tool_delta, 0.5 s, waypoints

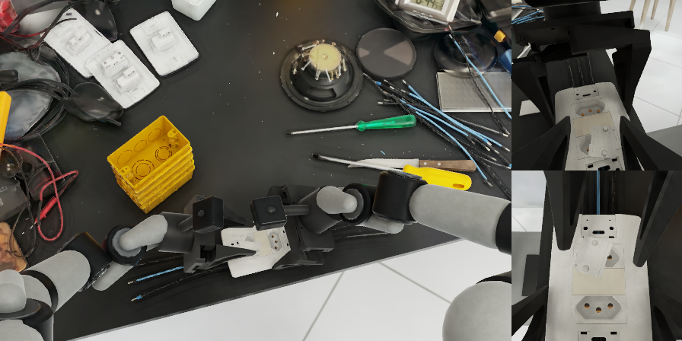R 26 1103 373, -62 76 -17, -25 1 97, 79. L -13 1070 365, 93 36 4, 3 3 -100, 41. Camera 1136, 0 91 41, 100 0 0

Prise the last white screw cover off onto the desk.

R500498501500500500489 L496504505498500500501
